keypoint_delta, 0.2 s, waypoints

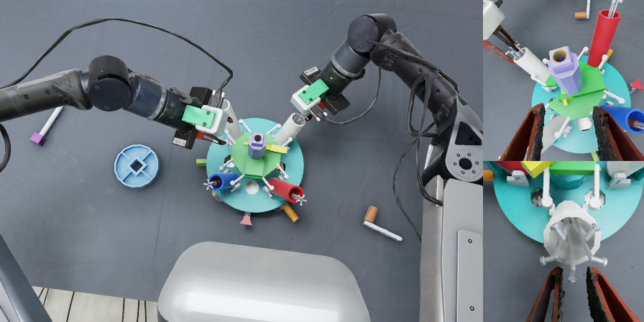R 142 878 349, -39 87 -31, -62 0 78, 16. L -35 771 269, 73 68 -10, -33 22 -92, 34. Camera 1027, 0 96 26, 100 0 0

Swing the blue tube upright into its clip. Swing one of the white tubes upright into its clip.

R500500500497500504502500496 L484510493504498503502495513
